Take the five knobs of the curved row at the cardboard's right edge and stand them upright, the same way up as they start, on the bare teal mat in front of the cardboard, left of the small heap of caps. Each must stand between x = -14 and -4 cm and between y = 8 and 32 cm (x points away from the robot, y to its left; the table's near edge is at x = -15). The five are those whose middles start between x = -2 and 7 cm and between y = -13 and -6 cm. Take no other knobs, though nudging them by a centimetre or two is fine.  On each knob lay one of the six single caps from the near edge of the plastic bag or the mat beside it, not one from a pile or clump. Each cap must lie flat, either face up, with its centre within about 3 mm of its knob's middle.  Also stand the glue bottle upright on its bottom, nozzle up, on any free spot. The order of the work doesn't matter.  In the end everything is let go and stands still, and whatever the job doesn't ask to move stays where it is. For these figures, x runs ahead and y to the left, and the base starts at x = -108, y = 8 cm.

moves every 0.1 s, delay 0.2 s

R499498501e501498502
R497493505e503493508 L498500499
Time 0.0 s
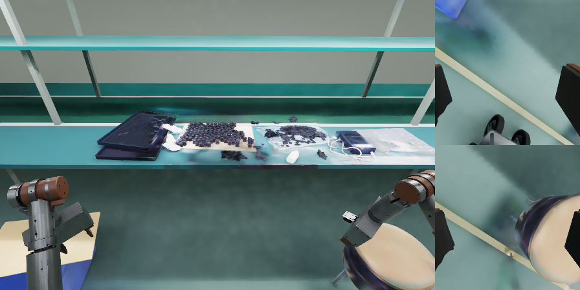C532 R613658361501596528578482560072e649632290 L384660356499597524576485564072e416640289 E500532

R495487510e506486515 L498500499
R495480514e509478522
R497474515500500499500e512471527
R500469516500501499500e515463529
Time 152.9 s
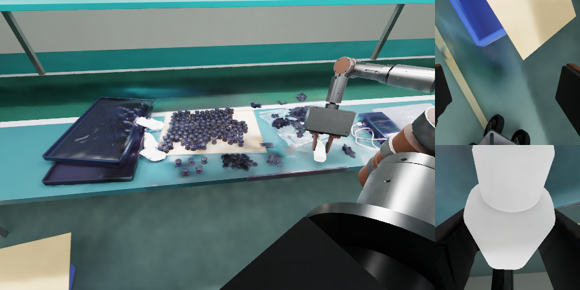C544 R593635388492589456598500481037e648554362 L333658265485597519524485596072e397638230 E465543

R502500503506482500490
R503500503506482500490
R503500503506482500490
R503500503507483501490
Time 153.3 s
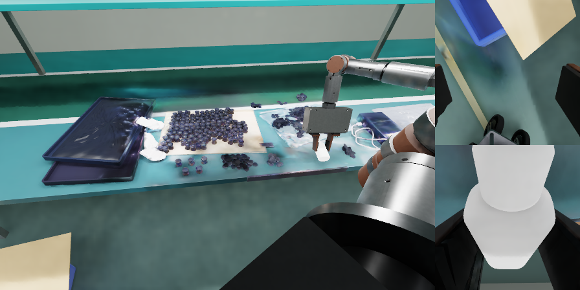C544 R594635389503593463600500508037e647554363 L333658265485597519524485596072e397638230 E465543

R503499503508483502490
R503500503508483503490
R502500504508484503490
R502499504508485504490
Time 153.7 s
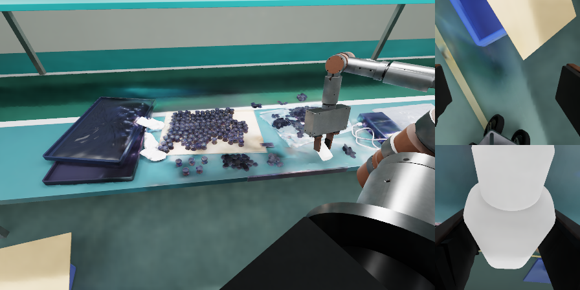C544 R596635390509596475594500535037e649555361 L333658265485597519524485596072e397638230 E465543

R503499503509484505490
R503500503509484505490
R502500502509485506490
R503500503509486507490
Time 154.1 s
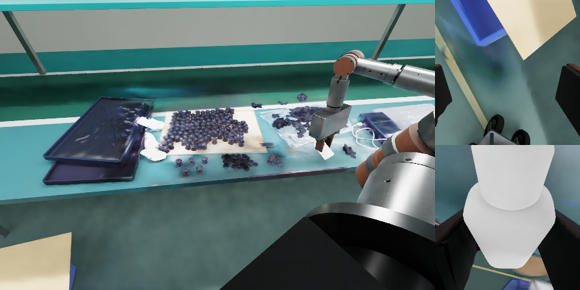C544 R597635392507599490582500558037e654559353 L333658265485597519524485596072e397638230 E465543

R503500503509486508490
R503500502509487509490
R503499502509488510490
R503499503508489511490
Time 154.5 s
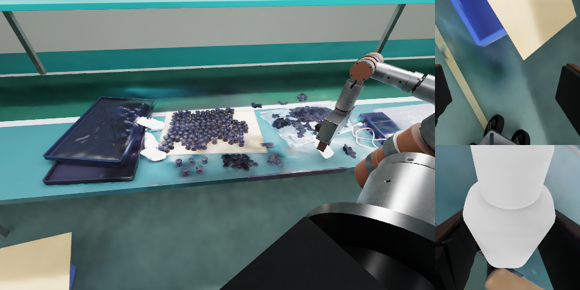C544 R597635393495600504567500575037e660564340 L333658265485597519524485596072e397638230 E465543

R503500503508489512490
R502500502508489513490
R502500502508490513490
R503499502508492514490
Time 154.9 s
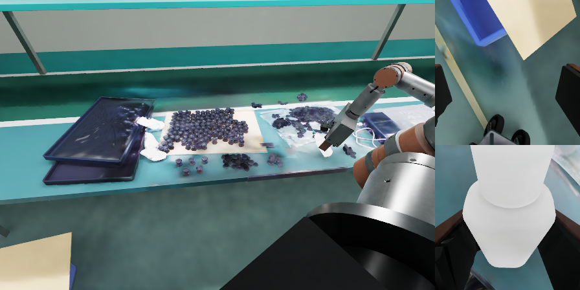C544 R598634395475596515551500586037e663573325 L333658265485597519524485596072e397638230 E465543

R503499502507492514490
R502500502504496508490
R501500502503497508490
R501500502504494511490
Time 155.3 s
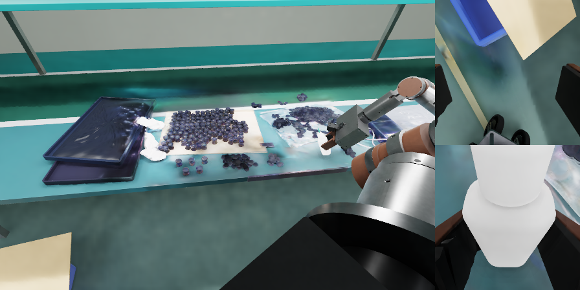C544 R600634396457588520542500591037e663583313 L333658266485597519524485596072e397638230 E465543

R502500502504496510490
R501499501503497509490
R501500501503496510490
R501500502504496510490
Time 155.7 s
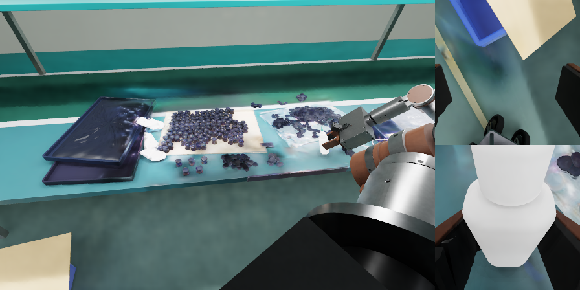C544 R599633397443580521534500594037e661589308 L333658265485597519524485596072e397638230 E465543

R501500502502498507490
R501499501502498508490
R501499501503497510490
R501500502503497510490
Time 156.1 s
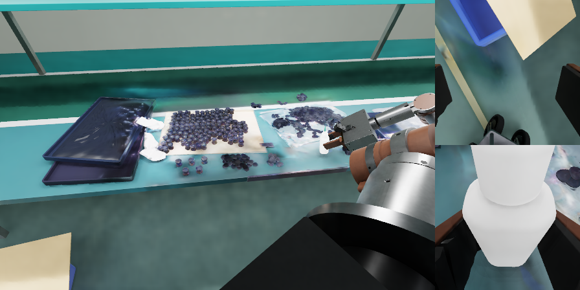C544 R600633397432570521529500596037e659595307 L333658265485597519524485596072e397638230 E465543

R500500502502498507490
R500499502502498508490
R501499501503498510490
R501499502503498511490
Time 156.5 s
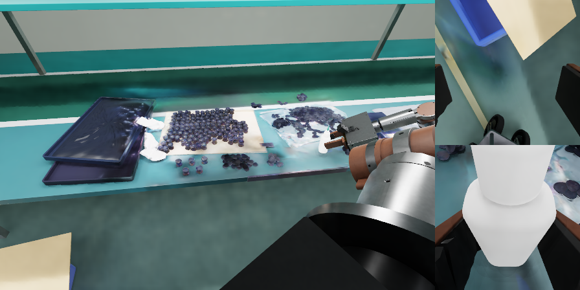C544 R600633398423560520525500597037e656601307 L333658265485597519524485596072e397638230 E465543

R501499502502498508490
R500500501500499503490
hold
hold
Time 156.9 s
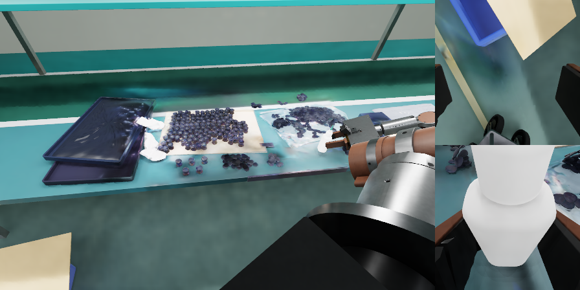C544 R601633398416551520523500597037e654605308 L333658265485597519524485596072e397638230 E465543

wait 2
R500506500
R500512500
R500508500
R500504500
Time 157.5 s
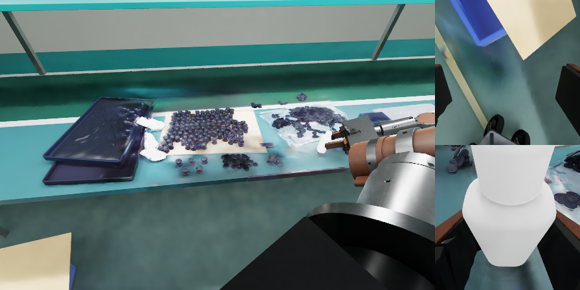C544 R600635398416550519522500598037e654606308 L333658265485597519524485596072e397638230 E465543

R500503500
R500502500500500500522
R500501500500500500522
R500500500500500500508
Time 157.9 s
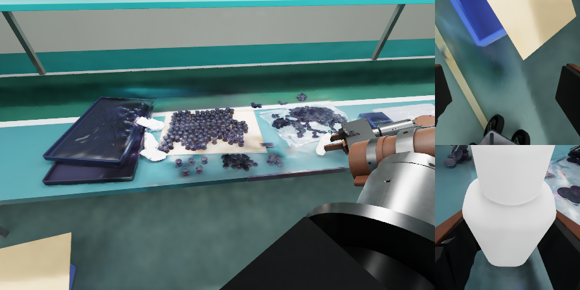C544 R600636398416550519522500598050e653607308 L333658265485597519524485596072e397638230 E465543

hold
hold
hold
R505497499
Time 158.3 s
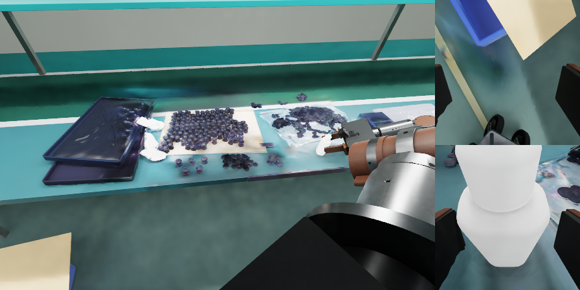C544 R600636398416550519522500598058e654606308 L333658265485597519524485596072e397638230 E465543

R510494498
R511493497
R512493497
R512493497
R511494498
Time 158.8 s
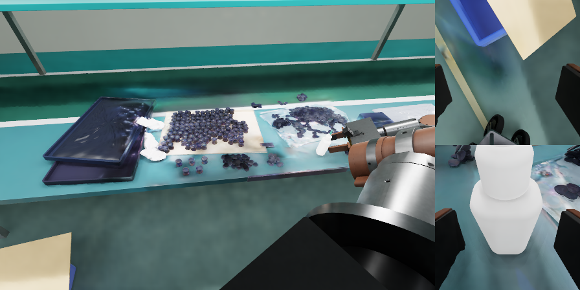C544 R605634396416550519522501598058e655605307 L333658265485597519524485596072e397638230 E465543

R512494498
R512493498
R507490498
R502487500
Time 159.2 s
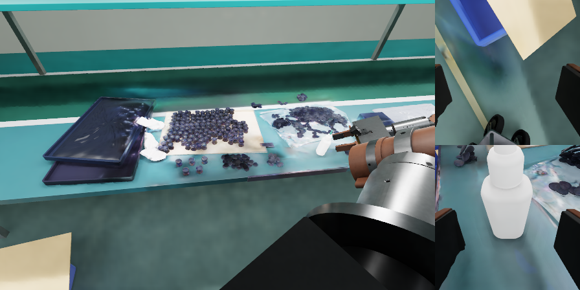C544 R610631395416550519522501597058e656602307 L333658265485597519524485596072e397638230 E465543

R501489500
R500495500
hold
hold
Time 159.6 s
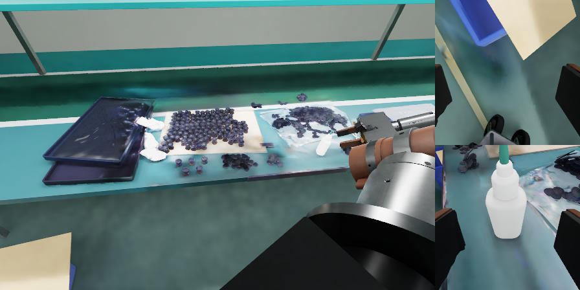C544 R611627395416550519522501597058e657600307 L333658265485597519524485596072e397638230 E465543

hold
hold
hold
hold
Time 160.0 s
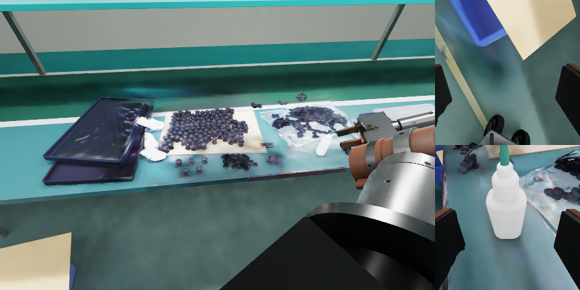C544 R611627395416550519523501597058e657600307 L333658265485597519524485596072e397638230 E465543

hold
hold
hold
hold
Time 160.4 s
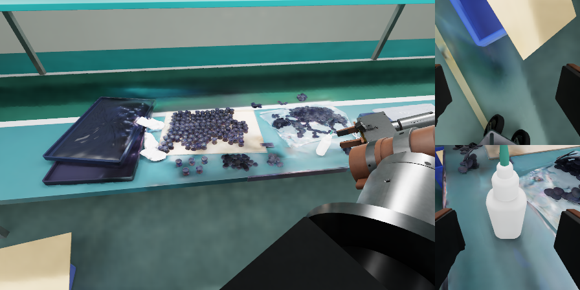C544 R610627395416550519523501597058e657600307 L333658265485597519524485596072e397638230 E465543

hold
hold
hold
hold
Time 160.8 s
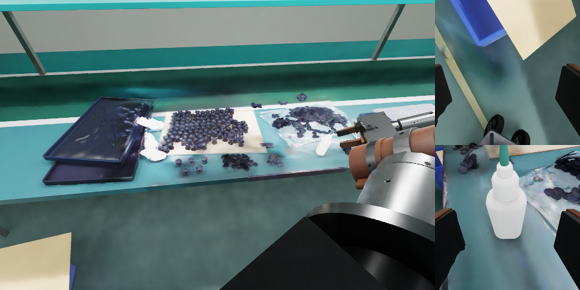C544 R610627395416550519523501597058e657600307 L333658265485597519524485596072e397638230 E465543

done
